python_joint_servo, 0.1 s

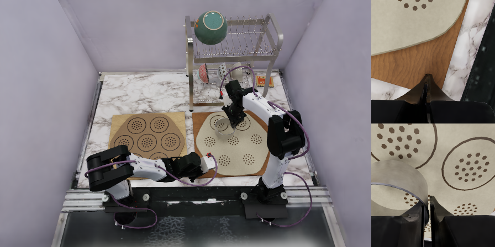R joints 18 108 80 -51 2 -9, 339 -202 76, 16 4 -99, 45 -89 4, 5. L joints -72 91 31 19 0 0, 112 -38 31, 23 -73 -65, -96 -30 0, 0. Camera -165 40 972, 50 0 -87, -1 -100 0
right.servo_j([0.311, 1.880, 1.396, -0.897, 0.028, -0.163])
right.gripper.move(0.005)
left.servo_j([-1.259, 1.583, 0.541, 0.334, 0.006, 0.005])
left.gripper.move(0.000)

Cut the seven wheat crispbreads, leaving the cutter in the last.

right.servo_j([0.422, 1.849, 1.373, -0.900, 0.066, -0.035])
right.gripper.move(0.000)
left.servo_j([-1.261, 1.604, 0.519, 0.285, 0.005, 0.004])
